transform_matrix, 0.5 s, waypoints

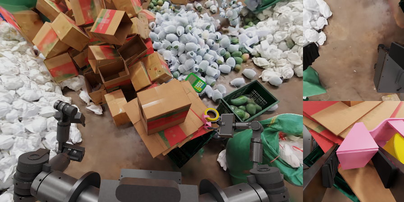R 484 -416 795, 20 77 -60, 97 -24 0, 40. L 413 544 836, 0 1 -100, 1 -100 -1, 96. Camera -32 -8 2031, 49 2 -87, 6 -100 1
right matrix: 0.147 0.970 0.196 0.484 0.583 -0.245 0.774 -0.416 0.799 0.000 -0.602 0.795; gripper: 0.040
left matrix: 1.000 0.014 0.000 0.413 0.014 -1.000 0.009 0.544 0.000 -0.009 -1.000 0.836; gripper: 0.096

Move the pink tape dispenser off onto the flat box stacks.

right matrix: 0.146 0.970 0.194 0.484 0.583 -0.243 0.775 -0.416 0.799 -0.001 -0.601 0.791; gripper: 0.000
